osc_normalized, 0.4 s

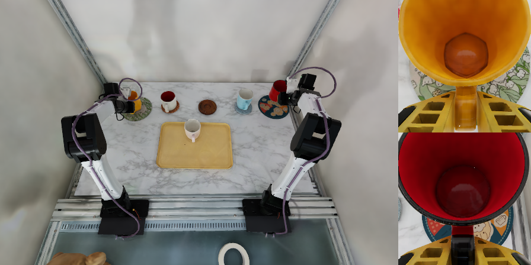R 516 -456 130, 65 -2 -76, 0 -100 3, 14. L 505 361 74, 60 -2 -80, -1 -100 2, 15. Camera -109 -6 852, 50 -1 -86, -1 -100 1

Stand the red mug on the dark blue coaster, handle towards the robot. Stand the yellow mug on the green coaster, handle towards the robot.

[0.025, -0.024, -0.211, 0.001, 0.011, -0.013, 1.00, -0.024, -0.012, 0.052, -0.018, 0.019, -0.016, 0.00]
